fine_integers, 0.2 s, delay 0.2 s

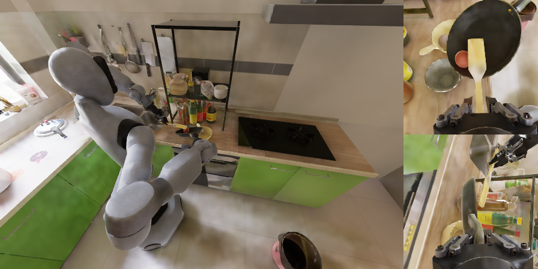R 291 -274 238, 61 63 -49, 33 35 87, 16. L 348 11 181, 21 -50 -84, -93 -36 -1, 24. Camera -219 -652 861, 61 38 -69, 52 -85 0
29115,-27440,23849,9023,22436,13165,1617,34784,1107,18052,22669,-15528,6797,2386

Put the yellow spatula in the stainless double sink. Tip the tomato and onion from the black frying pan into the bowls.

29433,-26507,24693,9096,22647,13040,0,34941,3858,18578,22744,-15522,6817,0
